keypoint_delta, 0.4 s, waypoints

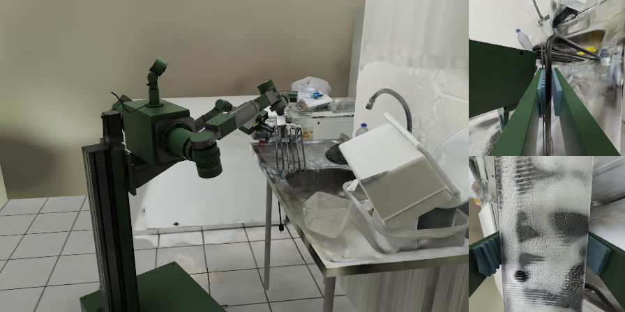R 248 612 2073, 15 76 63, 3 63 -77, 74. L 183 574 1939, 76 26 -59, -64 41 -65, 8. Base. Head -30 31. Camera 703, 0 34 94, 100 0 0

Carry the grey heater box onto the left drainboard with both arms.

R500501500500492510501507491 L500501500483512484514492515 B500500500 E500500
